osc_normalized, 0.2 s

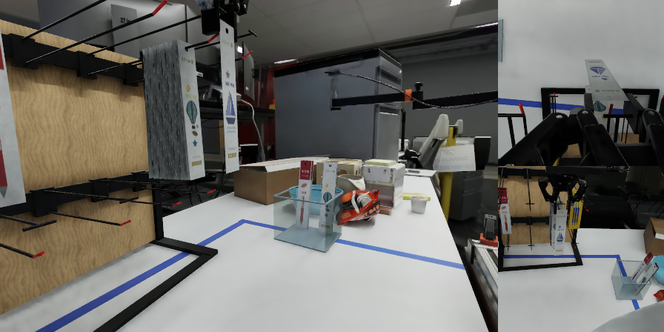R 399 136 395, -1 0 -100, -9 100 0, 33. Camera 191 398 267, 54 -83 -13, -84 -54 -2

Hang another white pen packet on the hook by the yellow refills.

[0.028, 0.012, -0.001, 0.000, 0.000, 0.000, 1.00]
